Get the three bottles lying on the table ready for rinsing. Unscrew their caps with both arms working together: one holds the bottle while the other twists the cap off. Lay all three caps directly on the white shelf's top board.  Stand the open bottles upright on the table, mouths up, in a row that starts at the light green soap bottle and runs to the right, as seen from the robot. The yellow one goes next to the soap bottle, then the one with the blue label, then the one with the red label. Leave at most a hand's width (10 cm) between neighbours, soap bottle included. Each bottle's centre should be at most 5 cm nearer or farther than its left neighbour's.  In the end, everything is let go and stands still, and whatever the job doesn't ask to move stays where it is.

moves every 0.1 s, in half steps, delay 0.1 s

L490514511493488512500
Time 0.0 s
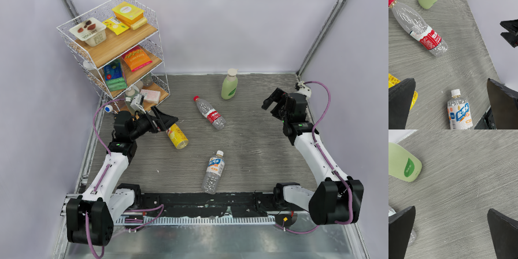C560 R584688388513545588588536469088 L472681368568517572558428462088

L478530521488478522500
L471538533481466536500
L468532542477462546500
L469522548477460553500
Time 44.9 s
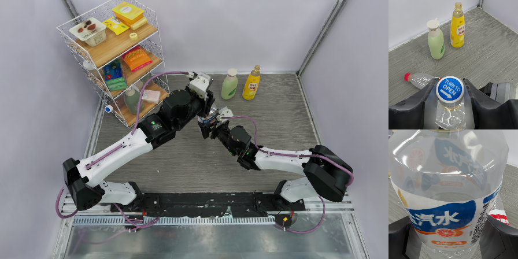C560 R507685370444501583583501556058 L512647369559514579580501440029

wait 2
R516502511502502499490 L477498508498494501490
R534506523 L453494519499488503490
R573514551503512501490 L410480537501476502490
R603516572503518501490 L372466552501464502490
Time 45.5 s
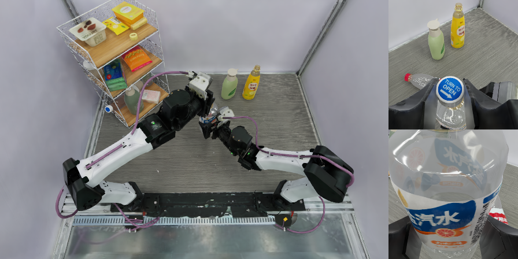C560 R512686372446501584584501554058 L509646371557513581582501442029

R622520586504522502490 L345454559504458502490
R625520586506522501490 L339448561504456502490
R623518587506522501490 L343444558504456502490
R621526589504520500490 L343444558504456502490
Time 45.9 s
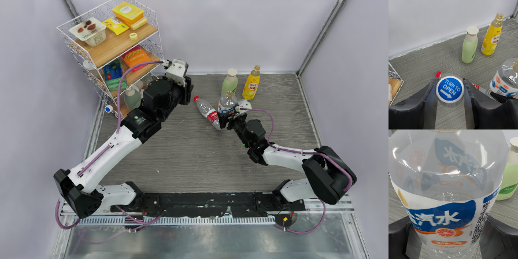C560 R535689387463500593593502537058 L486639382536510593593500463029

R621534591502520499490 L344448557504458502490
R623538592501522497490 L346450556502458503490
R623534592502522499490 L353454559500460504490
R622522597504522500490 L364462566499462506490
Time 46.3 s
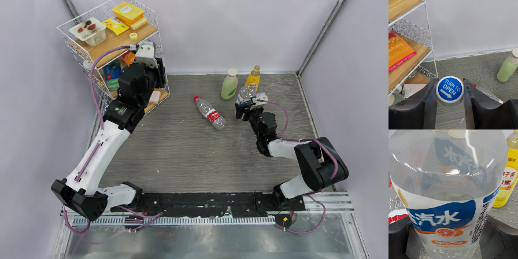C560 R558698400480504598598501520058 L460628392511504599599498489029

R624508604507524500490 L378480573497466507490
R626502607509524499490 L387492580494468506490
R622506605509522499490 L402500584492472505490
R619516607506522498490 L410496586493474504490
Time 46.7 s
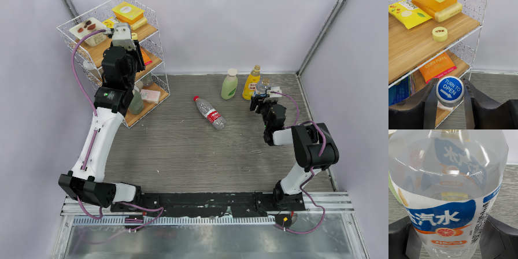C560 R579702415497503600600502503058 L441624405490504599600498510029

R604526607504518500490 L425506584493478504490
R593530607504516500490 L437516579491482504490
R574534604504512500490 L447524570489486502490
R564538599503510498490 L455524563489486502490
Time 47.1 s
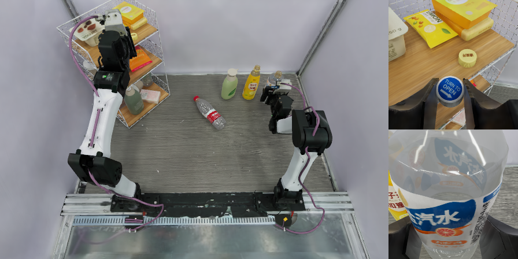C560 R594708428508503600600502492058 L433625418482505598598499518029

R544542591503504498490 L466530539487490501490
R531546582 L474534522486492500490
R519546559503500498490 L480532506486496500490
R511544543 L483526499488496500490
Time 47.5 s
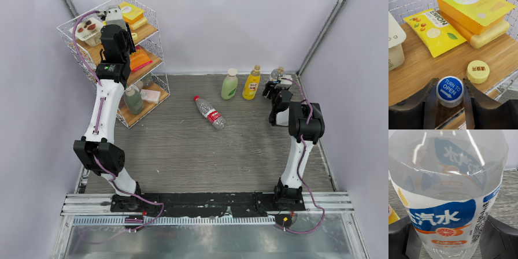C560 R600716442512503599599502488058 L430630425479510597598500522029

R506532525 L484518498491496501490
R507518519 L486514500493496500490
R505504516 L486514500493496500490
R507498515 L486512500493496500490
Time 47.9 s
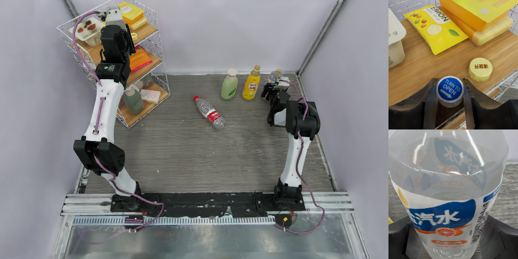C560 R601721443512503599599502488058 L430630425478511597598500522029

R507498515 L486512500493498500490
R504500514 L486512500493498500490
R506500513 L487510499496498500490
R506500513 L493506500
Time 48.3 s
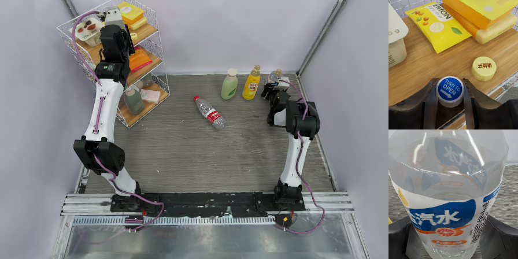C560 R601721444512502599599502488058 L428631425477513596597501523029

R505502511
R504502507
hold
hold
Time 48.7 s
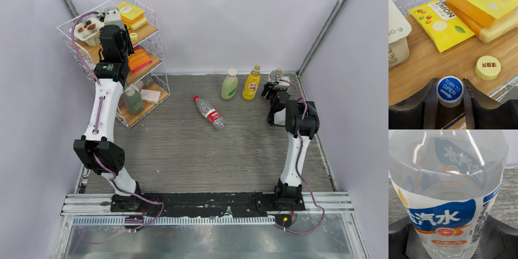C560 R601721445512501599599502488058 L428631425477513596597501523029

hold
hold
hold
L500502500498500501514
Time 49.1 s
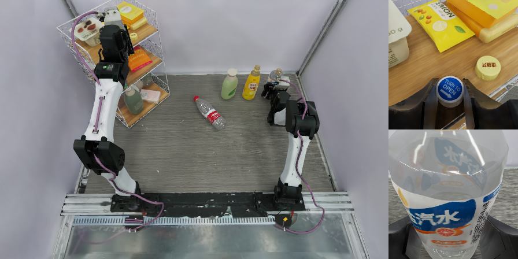C560 R601721445511501599599501489058 L428631425477513596597501523029

R500502500 L500502500
R500504500498500501514 L501504497498500501512
R500506500 L500504496
R498506497497500499511 L502498484497498499500
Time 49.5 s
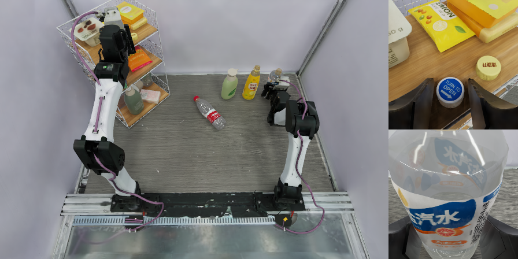C560 R601721445511501599599501489070 L428631425477513596597501524041

R498508494496500500500 L504490473
R497508481491500501516 L514484448497500499500
R496508467485500503518 L521476422497502499500
R493502445478500502514 L532474398498510501500
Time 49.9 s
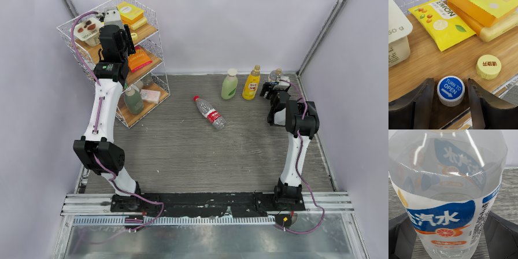C560 R601722445511501599599501489080 L428631423476514596597501524041

R493492426472500504500 L547472389500520500500
R481466415469498503500 L563478388503534501506
R472456409468496502500 L574490390503544501506
R448462405464492499500 L590510399501560502510
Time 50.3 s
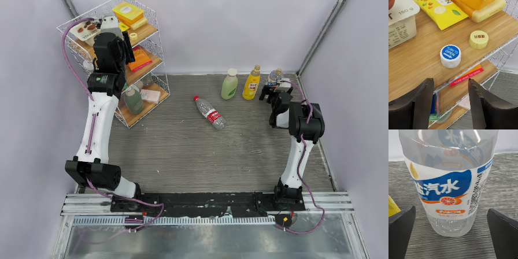C560 R600719436511512599599501489087 L432627408483514598599500517044

R431478404458488498500 L600520407502570503506
R400492412455480496500 L603526420502582503509
R379500416452476493500 L603532427503588505506
R361508428453472490500 L599530432506590506510
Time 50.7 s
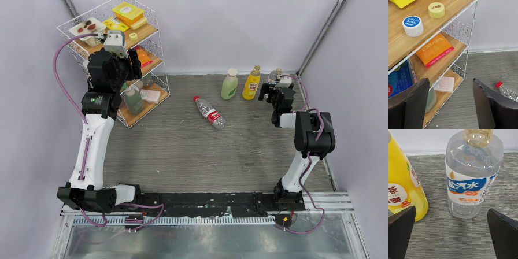C560 R588706425503522597600498498087 L445631393517515597598499483057

R350516437454468487500 L593532431508590505506
R343516449453466485500 L592526429510590505509
R343506459454466484500 L591522427512592504506
R343496459453466485500 L589520424515590505510
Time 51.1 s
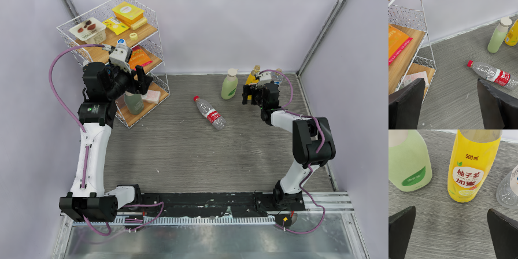C560 R561705420484539591598495520087 L455638385551517584586497448068

R345500455449466483500 L586524423514590503506
R352514450439466480500 L582528421514590503510
R353536442430466476500 L578530421514588503506
R361542439429466474500 L572538427511584502510
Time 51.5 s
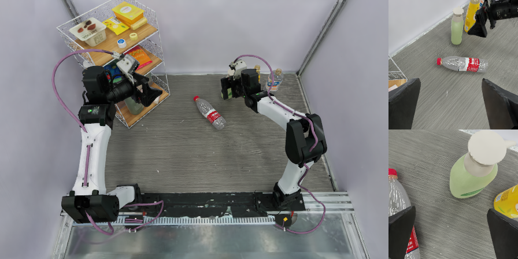C560 R537696421470549582593495537087 L464641377576514563564499423077

R363536436429464474500 L569550434506580501506
R387524449445470481500 L556550447497564499506
R407514462460478485500 L547542458494548499500
R457526459468488487500 L535522466496534498500
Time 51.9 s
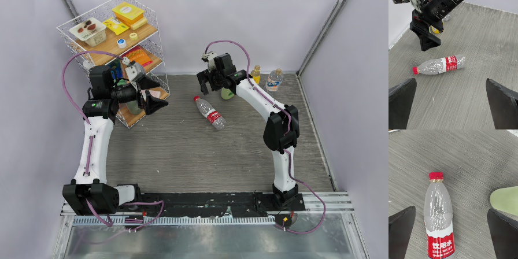C560 R513693422461565565584498554087 L471647371592514538538502407086

R490530459474494488500 L524506470499522498500
R511534457478498488500 L517496475501516497500
R511526465482498490500 L515494476501514497500
R508518471486500493500 L515496479501512497500
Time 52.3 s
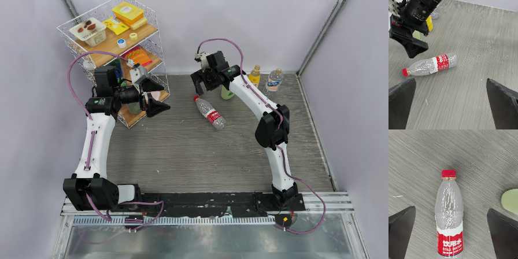C560 R509694420460571558582499557087 L473649370594515531532500405086

R505516475488500493500 L515496479501512497500
R503514479491500497500 L512496482501510497500
R499512484493500497500 L509496487501508497500
R498508489 L505496492
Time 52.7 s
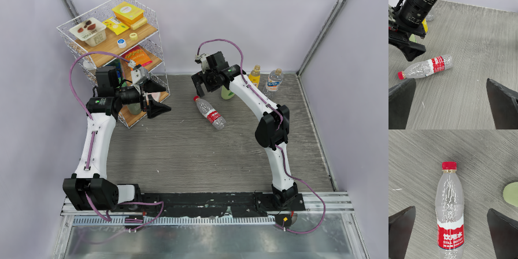C560 R510696418462574555582500557087 L474649368595514527527500404086

R497506492 L501498497
R498504497
hold
hold
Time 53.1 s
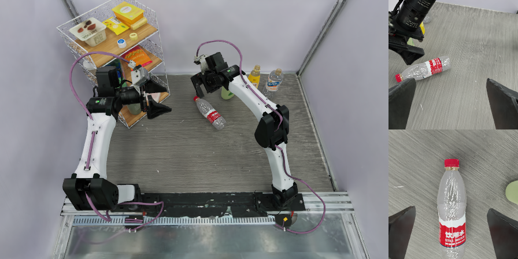C560 R509696417462575554582500557087 L474649367596513525526500403086

hold
hold
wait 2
R501496502
R501496502
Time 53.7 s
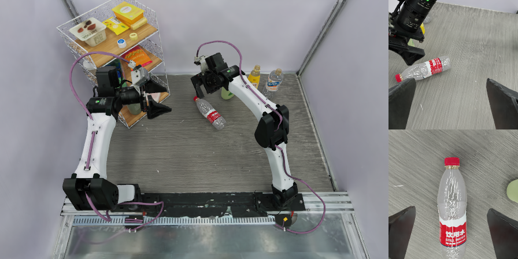C560 R509697417463576554582500557087 L474649367596513525526500403086

R501496502
R501496502
R500492504
R499490506
R500490504
R513512487490500492500
R524532468480498484500
R543562444463498472500
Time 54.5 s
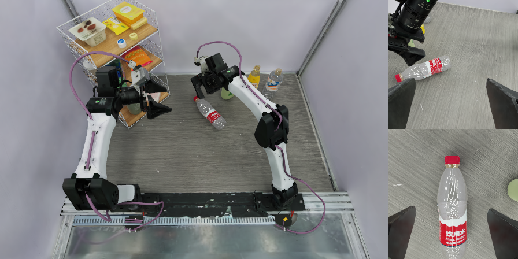C560 R510698415464577552582500557087 L474649367596513525526500403086

R554588429449498461500
R554610429447498458500
R554624429446498456500
R552626436451496460500
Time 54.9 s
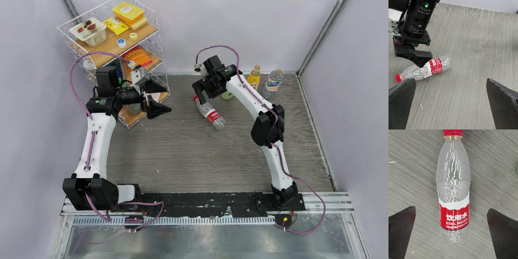C560 R515710408475590535582501557087 L474649367596513525526500403086

R541616450459496467500
R524604470473496477500
R513596487483496485500
R508582490488496489500
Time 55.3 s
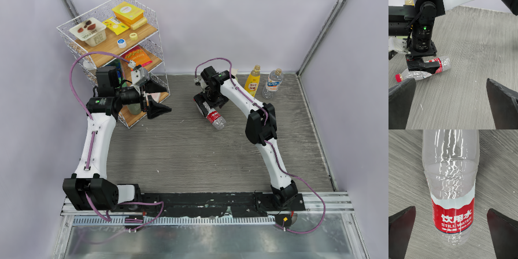C560 R518724404485597521582501557087 L474649367596513525526500403086

R508576490488496489500
R506558491491496489500
R506542491492496491500
R506528491494494494500
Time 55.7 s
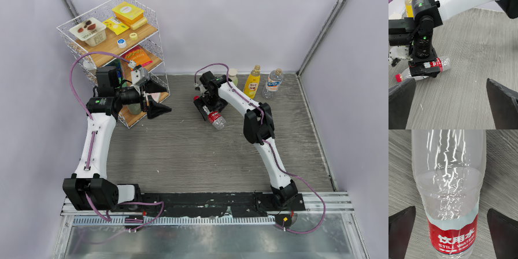C560 R518731404486597518583501556087 L474649367596513525526500403086

R506520491496494493500
R506520491496494493500
R507518488494496494500
R507518488494496494500
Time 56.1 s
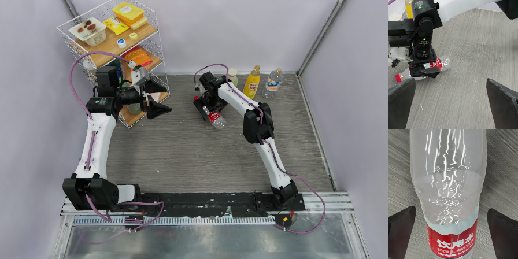C560 R518732404486597519582500557087 L474649367596513525526500403086

R507518488494498494500
R507516488494498494500
R507510488495500496500
R506504491
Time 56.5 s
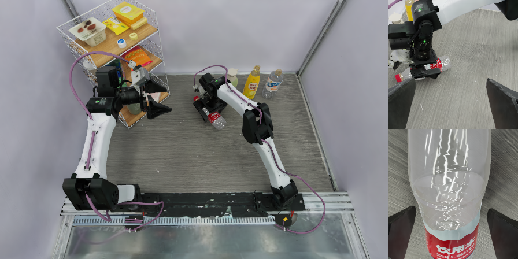C560 R519734403488598517581500558087 L474649367596513525526500403086

R504498495
R502494499
R501492502
R499492503
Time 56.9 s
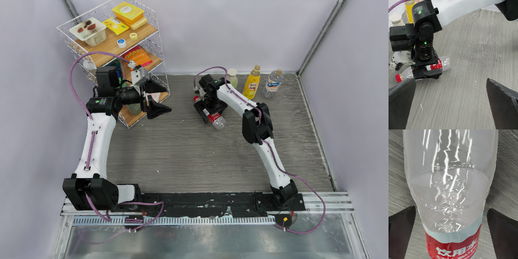C560 R519735402489598515581500558087 L474649367596513525526500403086

R499492503
R498492504
R498492504
R498492504
R498494504
R498494504
R498494504
R498494504
R498494504
R498494504
R498494504501500502460
R498494504501500502460
R498494504501500502460
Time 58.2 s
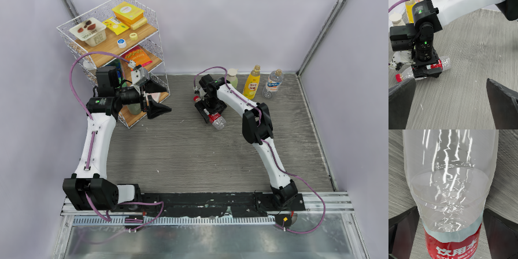C560 R519735402489598515581500558065 L474649367596513526526500403086

R500498500500500500460
R502500499500500500460
R502500499500500500460
R502500499500500500460
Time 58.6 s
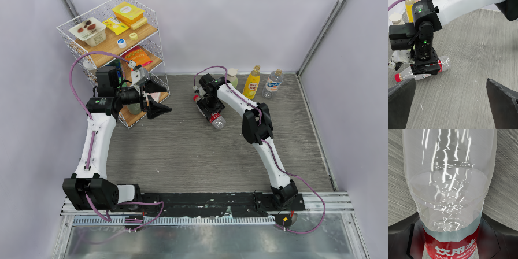C560 R519734403489598516581500558052 L474649367596513526526500403086

R502486496
R503470493500498500490
R495442492508494512490
R485416495517490522490
R474396488529486538490
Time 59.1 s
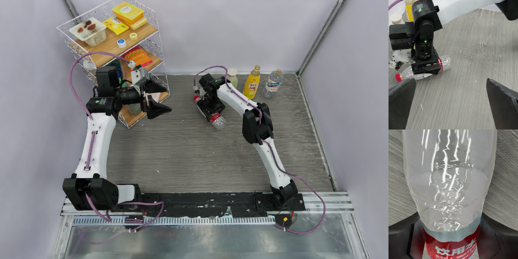C560 R520732401488598515581500559052 L474649367596513526526500403086

R462386489541480552490
R451392484547474562490
R445400485550472567490
R440410484553468571490
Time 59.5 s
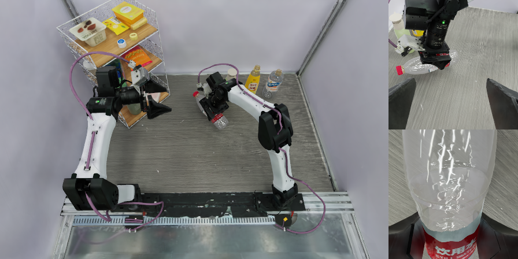C560 R518717393466590528575508565052 L474649367596513526526500403086

R440414481554468572490
R444410479556468576490 L514498496500508500500
R448400479559468576490 L527496494501516502500
R450392478561468577490 L553490494501530502500
